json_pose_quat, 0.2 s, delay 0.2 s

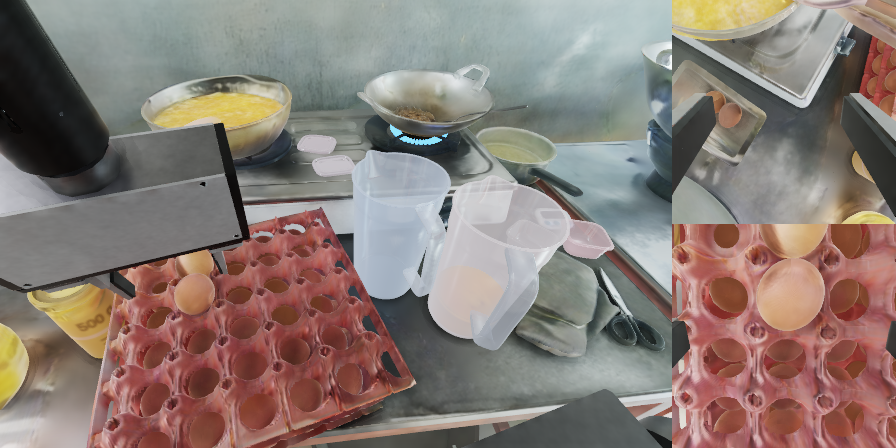R 374 60 215, 33 1 -94, 6 -100 1, 79. L 674 212 363, 15 -47 -87, -95 -31 0, 51. Base. Head -18 42. Camera 138 -25 462, 71 -23 -67, -30 -95 1
{"right": {"position": [0.374, 0.060, 0.215], "rotation": [0.002, -0.985, -0.028, -0.167], "gripper": 0.079}, "left": {"position": [0.674, 0.212, 0.363], "rotation": [0.149, 0.784, -0.566, 0.207], "gripper": 0.051}, "base": [0.000, 0.000, 0.000], "head": [-0.314, 0.733]}

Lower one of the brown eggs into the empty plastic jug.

{"right": {"position": [0.391, 0.060, 0.187], "rotation": [0.002, -0.984, -0.027, -0.176], "gripper": 0.052}, "left": {"rotation": [0.149, 0.784, -0.567, 0.206], "gripper": 0.050}}
